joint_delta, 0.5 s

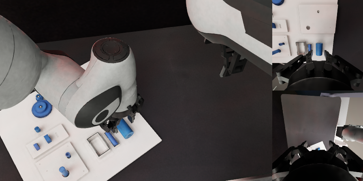R joints 0 -40 0 -152 -1 113 44, 339 -252 316, 2 -1 -100, -100 -3 -2, 85. L joints 13 12 -48 -149 20 156 -123, 339 -32 68, 0 -2 -100, 41 -91 2, 46. Camera 1 -6 797, 51 -10 -85, -20 -98 0

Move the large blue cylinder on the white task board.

R500500500500500500500501 L499511500519500473503501
